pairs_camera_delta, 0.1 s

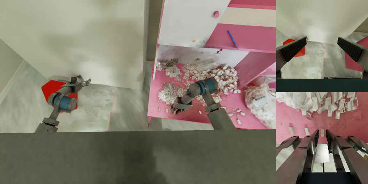R 253 135 899, 2 41 91, 99 13 -7, 22. L -387 -84 931, -1 -33 94, 100 -3 0, 92. Base. Camera 886, -2 -46 -89

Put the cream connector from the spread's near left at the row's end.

R: position x=-2 y=-3 z=-13 rotation rx=+0.0 ry=-0.1 rz=-0.3 grip=+1 | L: position x=+0 y=+0 z=+0 rotation rx=+0.1 ry=+0.0 rz=+0.0 grip=-1
